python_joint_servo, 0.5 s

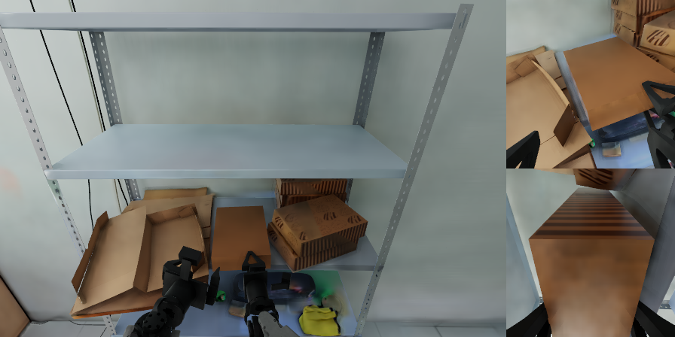R joints -14 -1 34 77 -100 23 2, 707 68 37, 99 16 0, 0 0 -100, 58. L joints -6 7 -1 -119 -5 35 15, 595 195 143, 95 -21 -25, -25 -96 -14, 88. Torso joints -39. Base. Head 0 28. Camera 147 61 664, 88 0 -47, 0 -100 0
right.servo_j([-0.245, -0.020, 0.589, 1.346, -1.737, 0.401, 0.039])
right.gripper.move(0.058)
left.servo_j([-0.110, 0.129, -0.013, -2.074, -0.088, 0.603, 0.268])
left.gripper.move(0.088)
torso.move(-0.039)
base.move(0.000, 0.000, 0.000)
head.move(0.000, 0.488)

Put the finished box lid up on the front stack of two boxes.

right.servo_j([-0.241, -0.038, 0.596, 1.429, -1.718, 0.418, -0.054])
right.gripper.move(0.055)
head.move(0.000, 0.485)
